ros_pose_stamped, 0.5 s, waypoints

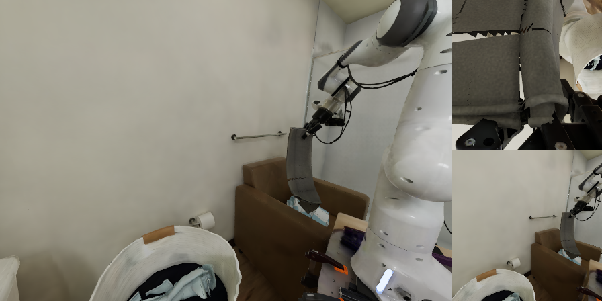R 344 -379 343, 44 39 -81, -66 75 0, 23. Camera 111 537 446, 65 -73 -22, -74 -67 1
pose: {position: {x: 0.3444, y: -0.3789, z: 0.3425}, orientation: {x: -0.333, y: 0.890, z: 0.112, w: 0.291}}
gripper: {position: 0.0229}

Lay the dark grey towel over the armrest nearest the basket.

pose: {position: {x: 0.3420, y: -0.3958, z: 0.2863}, orientation: {x: -0.341, y: 0.885, z: 0.117, w: 0.294}}
gripper: {position: 0.0000}
